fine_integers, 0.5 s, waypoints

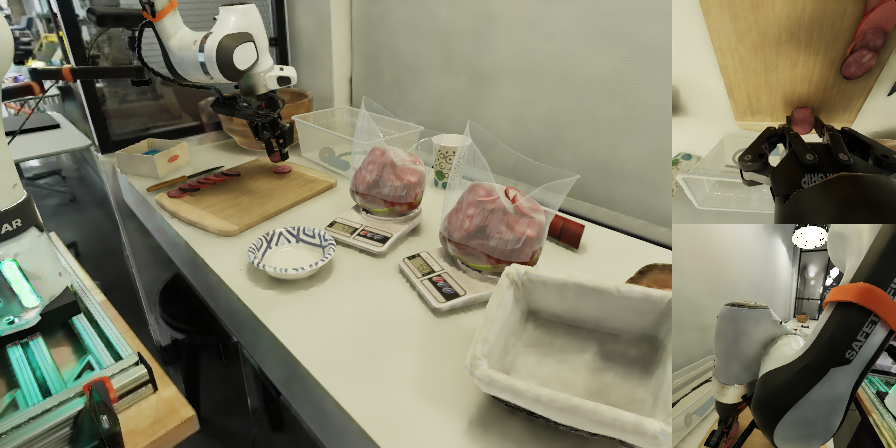R 589 195 70, 21 4 -98, -14 99 1, 46. Camera 1 -667 416, 59 66 -47, 73 -68 -3
58907,19482,6998,-2006,29226,334,4577

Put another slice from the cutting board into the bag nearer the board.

57902,14508,11475,-1943,29456,217,536
